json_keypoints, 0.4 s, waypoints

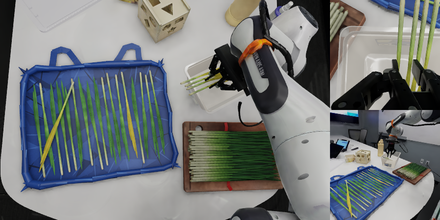R 664 -80 134, -19 36 -92, 88 47 0, 27. Camera 435 198 853, 17 -15 -97, -1 -99 15
{"arm": {"points": [686.5, -122.4, 244.2, 643.4, -90.6, 134.3, 684.5, -68.7, 134.4]}}

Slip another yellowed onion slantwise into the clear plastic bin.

{"arm": {"points": [649.4, 53.9, 324.8, 610.8, 58.7, 208.9, 643.4, 91.4, 208.7]}}
